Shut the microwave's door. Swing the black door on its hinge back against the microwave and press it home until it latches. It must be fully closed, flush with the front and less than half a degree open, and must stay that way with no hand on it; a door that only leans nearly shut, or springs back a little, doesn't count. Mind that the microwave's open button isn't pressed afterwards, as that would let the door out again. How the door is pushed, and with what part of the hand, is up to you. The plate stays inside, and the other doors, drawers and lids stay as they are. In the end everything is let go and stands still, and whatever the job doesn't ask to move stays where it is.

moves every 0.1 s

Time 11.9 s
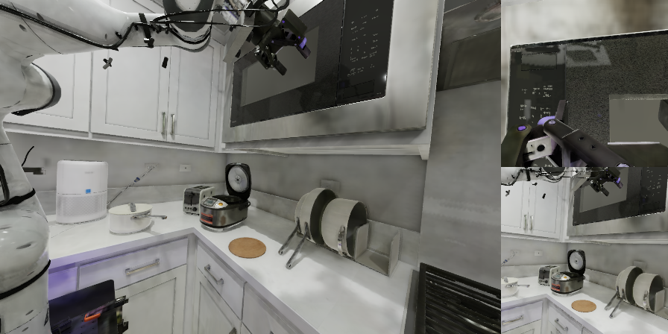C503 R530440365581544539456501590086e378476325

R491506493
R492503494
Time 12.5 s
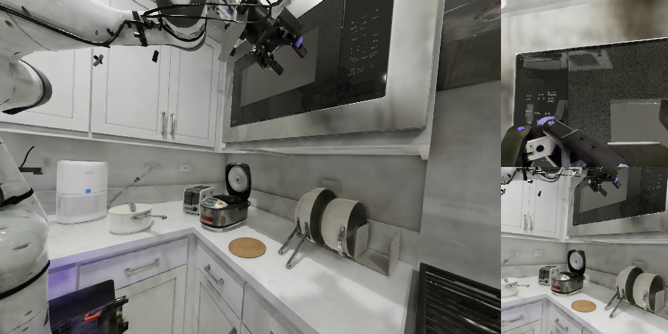C503 R527442363580546539457500590087e375476323

R502500501
R502499501
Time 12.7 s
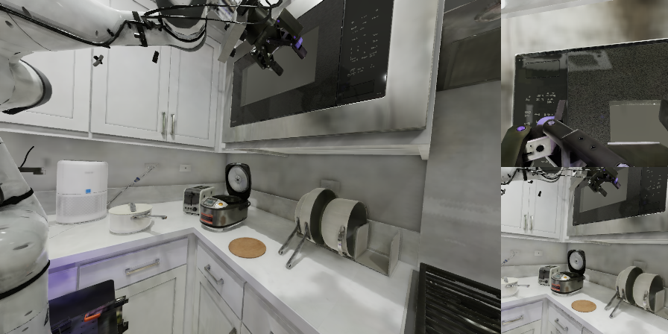C503 R528442364580546539457500590087e375476323

R502499500
R502499500
R502499500
R502499500
R502499500
R502499500
R502499500
R502498500
R502498499
R502498499
R501498499
R501498499
R501498499
R501498499
hold
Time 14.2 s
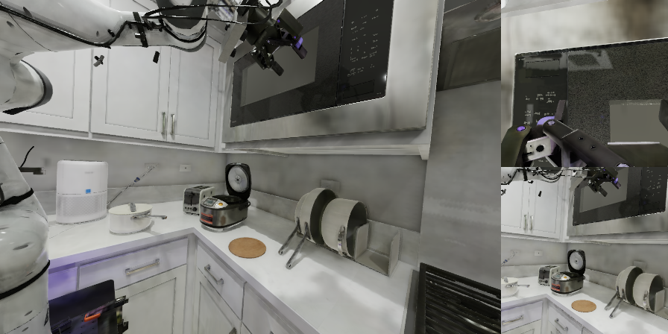C503 R528442364580546539457500590087e376476324

hold
hold
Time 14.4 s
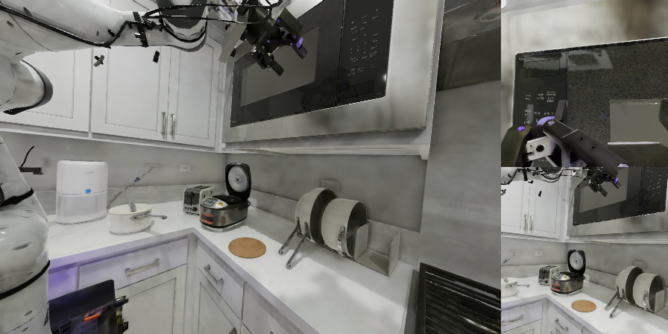C503 R528441364580545538457500590087e376476324

done
